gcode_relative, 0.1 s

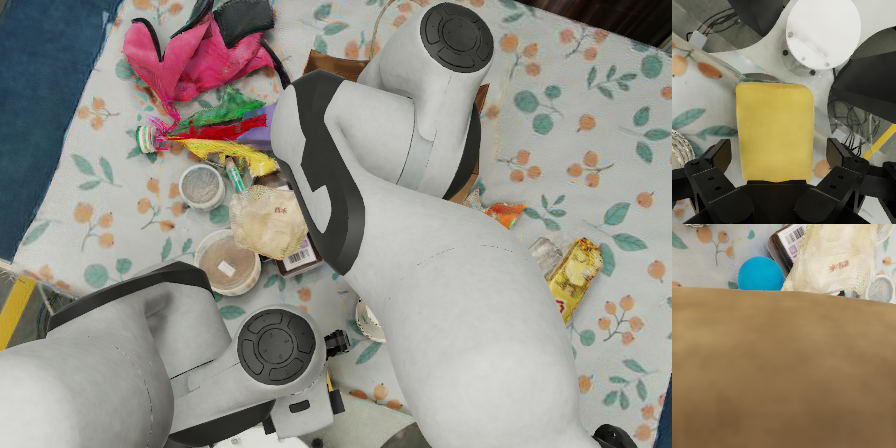R 485 45 134, -8 24 -97, -18 95 25, 42. L 209 18 40, -1 0 -100, -62 79 1, 85. Camera 203 -44 1125, 17 7 -98, 37 -93 0

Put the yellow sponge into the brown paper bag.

T1 G91 G1 X0.0 Y0.0 Z0.0 A0.0 B0.0 C0.0 S41.8
T2 G91 G1 X0.2 Y0.2 Z-4.4 A0.0 B0.0 C0.0 S80.8
